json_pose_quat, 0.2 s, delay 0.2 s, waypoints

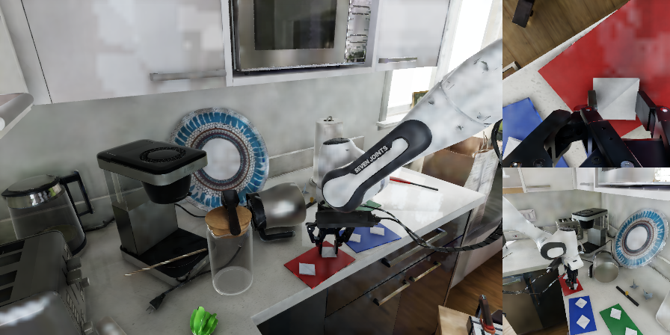R 456 -167 17, 0 -1 -100, 87 50 -1, 43. Camera 281 533 576, 49 -78 -38, -85 -52 -3
{"arm": {"position": [0.456, -0.167, 0.017], "rotation": [0.000, -0.501, -0.865, 0.005], "gripper": 0.043}}

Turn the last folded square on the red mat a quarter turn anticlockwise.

{"arm": {"position": [0.457, -0.166, 0.027], "rotation": [0.002, -0.104, -0.995, 0.004], "gripper": 0.042}}
